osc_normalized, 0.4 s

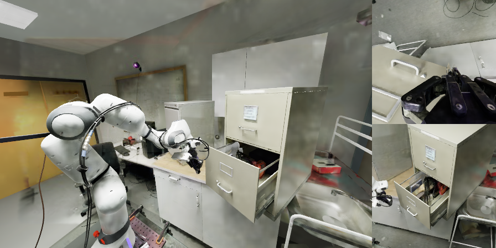R 399 -241 292, 15 -27 -95, 21 95 -24, 8. Camera -200 -558 756, 82 53 -23, 54 -84 -5

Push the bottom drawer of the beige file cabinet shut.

[0.107, -0.512, -0.034, -0.172, -0.350, -0.076, 0.99]
